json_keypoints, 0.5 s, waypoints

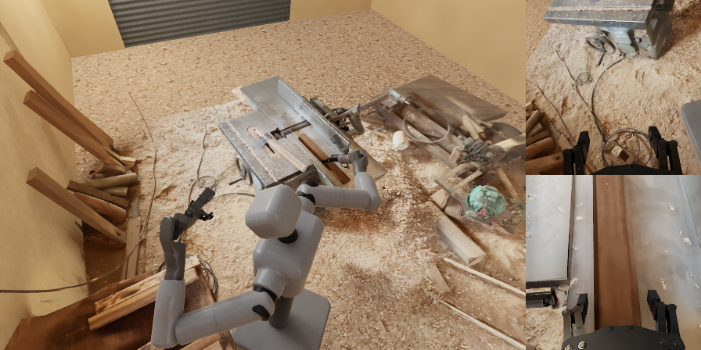R 16 -778 41, 59 -42 -69, -58 -82 0, 72. L 385 -34 297, 14 -73 -66, -93 12 -34, 71. Camera -120 484 1327, 26 -59 -77, -91 -41 0
{"right": {"points": [-55.2, -728.5, 124.0, 42.1, -740.9, 41.1, -10.8, -815.7, 40.8]}, "left": {"points": [368.1, 53.7, 377.0, 342.9, -28.8, 281.9, 428.1, -40.0, 312.9]}}

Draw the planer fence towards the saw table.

{"right": {"points": [-56.4, -728.7, 188.3, 41.3, -741.0, 105.6, -12.3, -816.3, 105.1]}, "left": {"points": [368.0, 53.6, 377.1, 342.2, -28.8, 281.7, 428.4, -40.2, 313.1]}}
